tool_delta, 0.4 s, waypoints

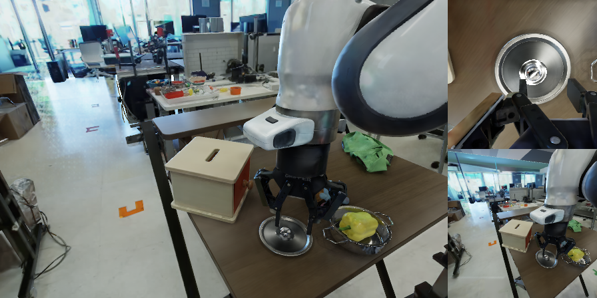R 116 314 315, 1 100 -4, 92 -2 -39, 50. Camera 356, -1 46 89, 100 2 0

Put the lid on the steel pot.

R505489525502503501501
